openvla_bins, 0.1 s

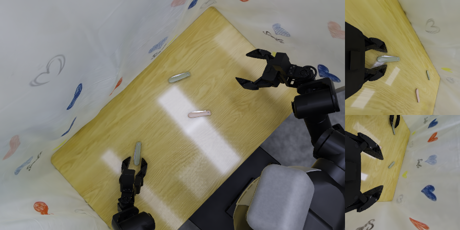R 250 -182 1204, -73 -27 62, 42 -90 11, 92. L -156 190 1383, 7 -61 79, 99 11 0, 46. Camera 1412, 0 -11 -99

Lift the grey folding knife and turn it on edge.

128 128 128 128 128 128 255 128 128 131 128 128 128 128
